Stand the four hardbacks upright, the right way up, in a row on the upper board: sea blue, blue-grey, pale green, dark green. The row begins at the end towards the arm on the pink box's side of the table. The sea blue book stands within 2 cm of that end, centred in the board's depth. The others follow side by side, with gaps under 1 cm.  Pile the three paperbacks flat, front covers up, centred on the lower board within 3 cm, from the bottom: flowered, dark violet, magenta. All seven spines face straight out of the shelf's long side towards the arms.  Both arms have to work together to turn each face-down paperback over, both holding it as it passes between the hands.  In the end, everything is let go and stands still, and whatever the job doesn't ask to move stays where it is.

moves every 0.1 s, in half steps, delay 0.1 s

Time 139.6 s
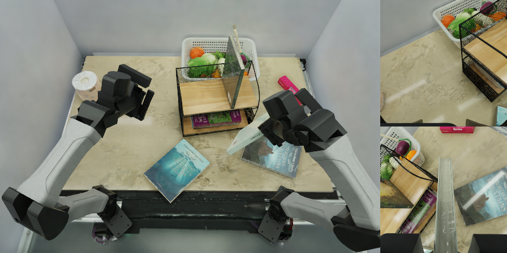C561 R558666341512576564569540440016 L453673369523562575591513461061

R532420500541454455490 L443568477473466475500
R521420505539454457490 L479564476476482483500
R513424508535454459490 L501562478478494487500
R509428509533454461490 L503562477479494491500
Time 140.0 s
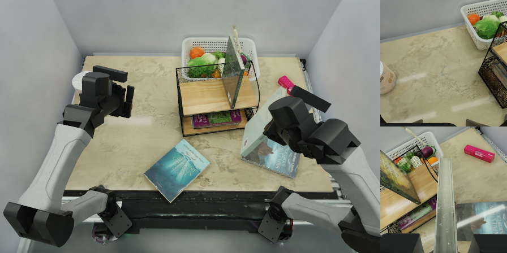C561 R560659339506565576590529468016 L443674369516562577597504477061

R503432510534454463490 L501560480479494493500
R501434508534454465490 L500558482479494493500
R499436510532456468490 L498548486483496494500
R499440508530458468490 L499530492488496498500
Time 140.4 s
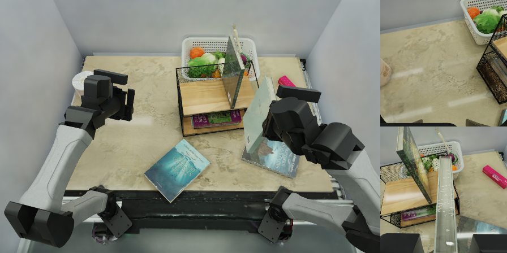C561 R556653341493555583599512501016 L443679366516566573598499479061

R503450506523472477490 L501518496494498499500
R506456503519484490490 L500510500
R510458503516496498490 L500506500
R508458503515500504490
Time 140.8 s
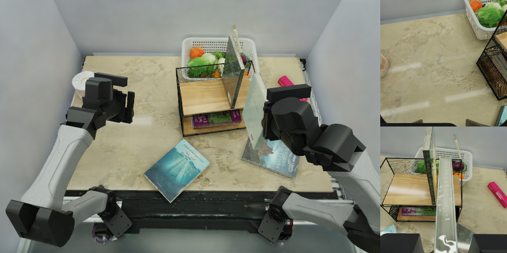C561 R555652342487554583599500515016 L443681365516568571598498480061

R508458503515502506490
R508458503515504508490
R508462503513504508490
R510472503511504505490
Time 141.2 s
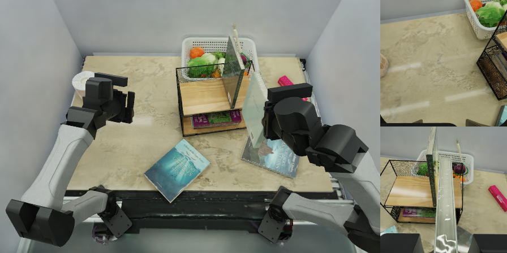C561 R555650342485551585599501517016 L443682365516568571598498480061

R508486503506504501490
R504498503
R501502504
hold
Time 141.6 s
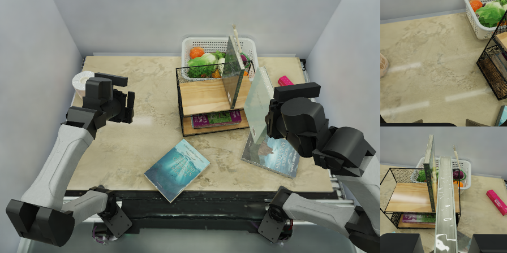C561 R557647342486547587599502515016 L443682365516568571598498480061

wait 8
R498504500
R498504500
hold
hold
hold
hold
R497506521498500498490
R493510541496498499490
R485514558494496499490
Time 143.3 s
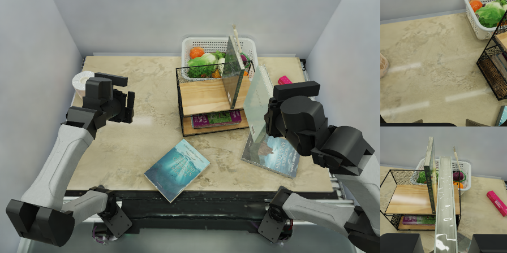C561 R556646345487546588599503513016 L443682365516568571598498480061

R482522561494494497490
R474526562494490497490
R474526562494490497490
R476528562494492497490
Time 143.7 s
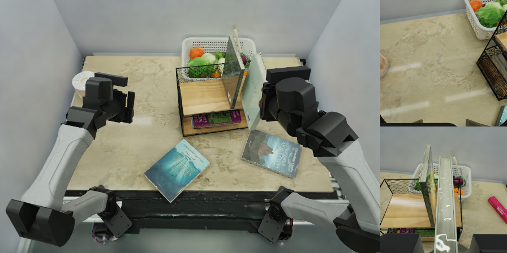C561 R553647357487547588599503513016 L443682365516568571598498480061

R476526562494492497490
R478524561496494499490
R480520561496494501490
R484514548
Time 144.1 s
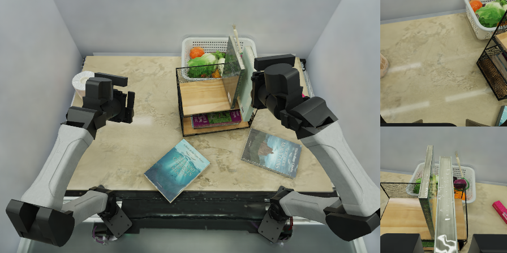C561 R550651367487548587599501514016 L443682365516568571598498480061

R487512538
R489508524
R490508517
R495508507
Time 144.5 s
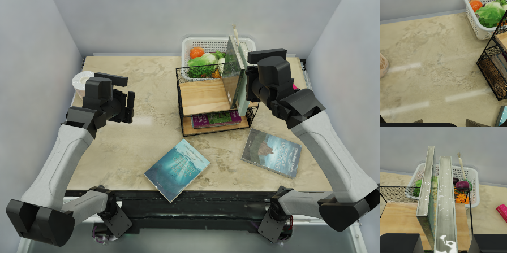C561 R547653374486548587599502515016 L443682365516568571598498480061

R498512502
R500514500
R500514500
R500514500
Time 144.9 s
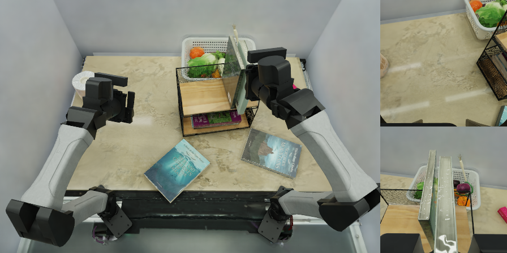C561 R547653375486548587599502515016 L443682365516568571598498480061

R500512500
R498506500
hold
hold
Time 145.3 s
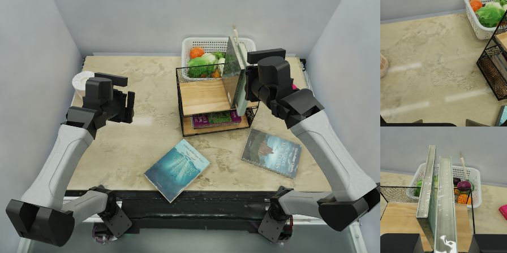C561 R547655375485549586599502516016 L443682365516568571598498480061

hold
R498504498
R496506499498500498490
R496508499
R496510497
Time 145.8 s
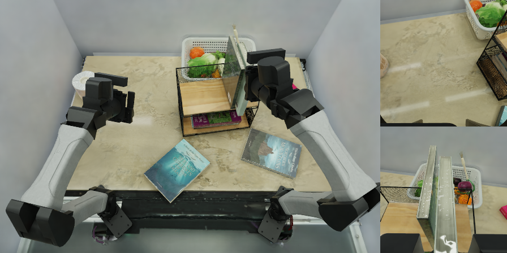C561 R547655375485549586599503516016 L443682365516568571598498480061

R496510497
R496512497
R498510498
R498510498
R496510497
R496510497
R498510498
R500510498
R500510498
R500510498
R500510500
R502510500
R502508500
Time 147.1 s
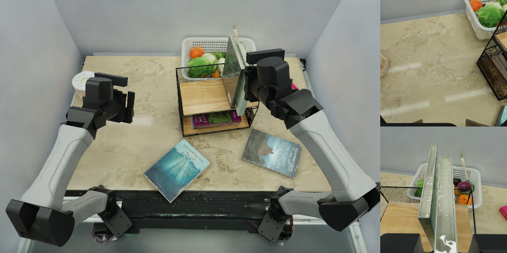C561 R547655375485549586599502516016 L443682365516568571598498480061

R502508500498502500528
R502510500498502500528
R502508498498500500524
hold
R498492498
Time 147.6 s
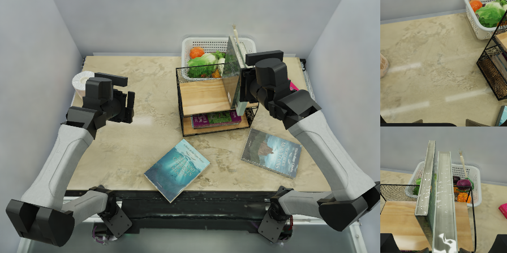C561 R547657375486550586599502515043 L443682365516568571598498480061

R498492498
R498492498
R498492498
R498492496
R499492494
R501492480
R504490467
R506488453
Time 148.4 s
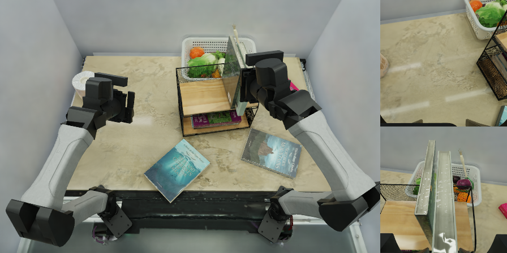C561 R547656373486550585599502515043 L443682365516568571598498480061

R509490444
R511498460
R510506481
R507510493498504496500
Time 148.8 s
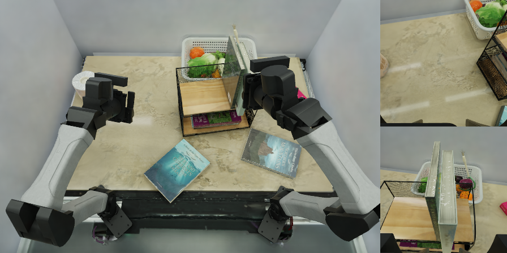C561 R547653367483548586598504517043 L443682365516568571598498480061

R505514493498504496500
R505512495
R505512495
R506508497
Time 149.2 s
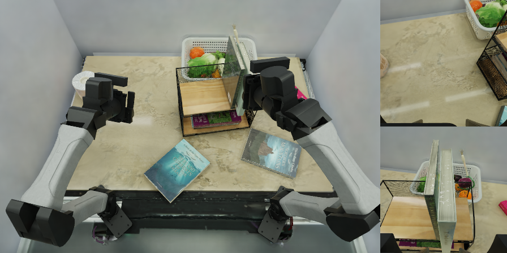C561 R548654367485549586599503516043 L443682365516568571598498480061

R504502498
R504500498
hold
hold
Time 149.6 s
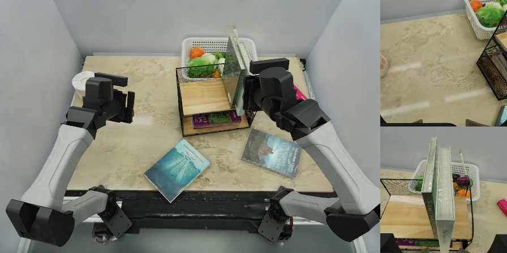C561 R548655367486549586599502515043 L443682365516568571598498480061

hold
hold
hold
R498516502500500500460
R499532506500500500460
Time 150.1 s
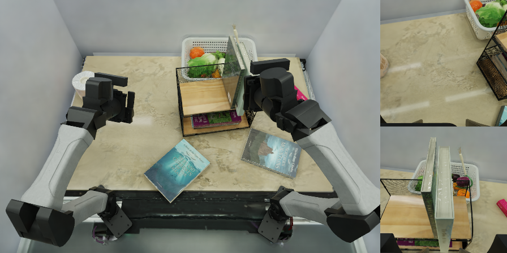C561 R548655366486549586599502515035 L443682365516568571598498480061

R499536508500500500473
R499530510500498500494
R500512514
R496502519
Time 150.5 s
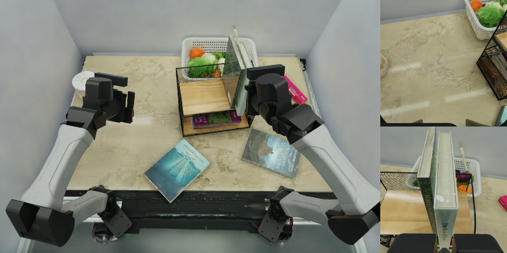C561 R548662367486550585599502515000 L443682365516568571598498480061

R496496529
R495500539
R492502547
R490498550
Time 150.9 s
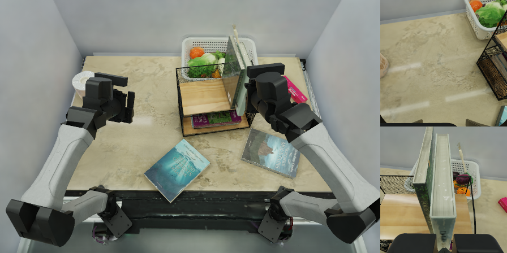C561 R548662370487550586599502514000 L443682365516568571598498480061

R490488550
R490480552
R490478548506496501500
R491478543506496501500
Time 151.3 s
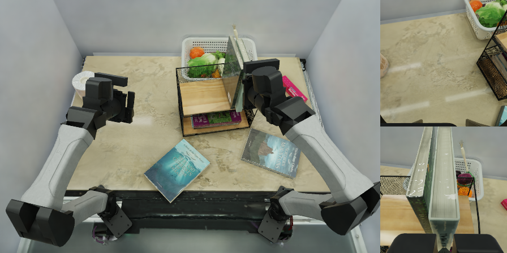C561 R547664375487551585599502515000 L443682365516568571598498480061

R494478533
R496478529
R497478523
R498478518
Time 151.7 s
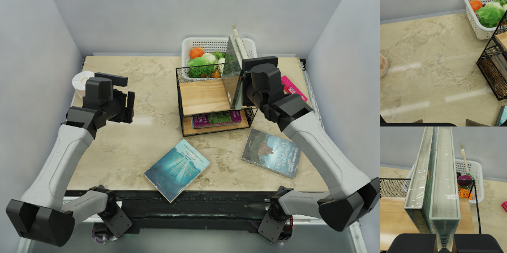C561 R546664377487551585599501515000 L443682365516568571598498480061

R502480500
R505480479
R504480481
R504486487
R500496498
hold
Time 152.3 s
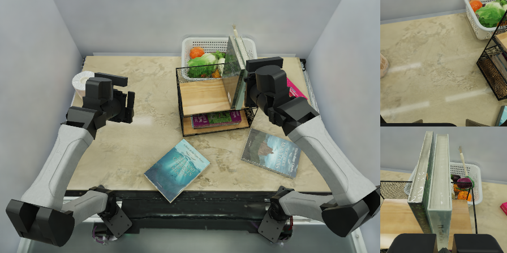C561 R548661374486548586599503515000 L443682365516568571598498480061

R498502500
R498504500
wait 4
R530504500496506499500 L550518494491496493460
R562506498494514497500 L597532488484492488460
R598506494494524497500 L632546479479488480460
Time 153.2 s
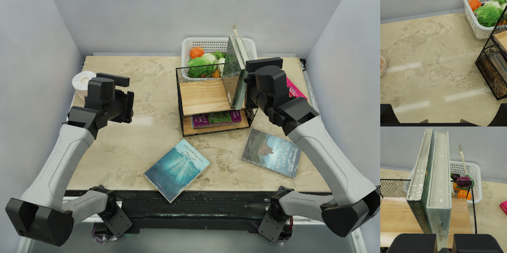C561 R550663374488552585599501513000 L450684364519570569597496477023

R620500489496528499500 L636546477479478476477
R632498475494532499500 L632540475483472476500
R637500464492534499500 L634540475485468476500
R635506451492536501500 L632532475489468475500
